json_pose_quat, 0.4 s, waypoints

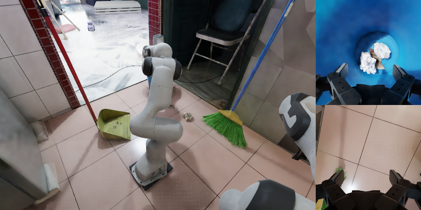R 376 -212 354, 12 0 -99, -94 -31 -11, 85. L 524 881 230, 17 22 -96, 36 -92 -14, 84. Camera -304 -142 917, 48 59 -65, 78 -63 0
{"right": {"position": [0.376, -0.212, 0.354], "rotation": [0.035, -0.809, 0.585, -0.046], "gripper": 0.085}, "left": {"position": [0.524, 0.881, 0.230], "rotation": [0.091, -0.974, -0.177, -0.106], "gripper": 0.084}}

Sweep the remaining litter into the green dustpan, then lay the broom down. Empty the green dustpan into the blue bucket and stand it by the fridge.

{"right": {"position": [0.461, -0.142, 0.395], "rotation": [0.082, -0.914, 0.393, -0.062]}, "left": {"position": [0.454, 0.838, 0.336], "rotation": [0.099, -0.965, -0.188, -0.152]}}
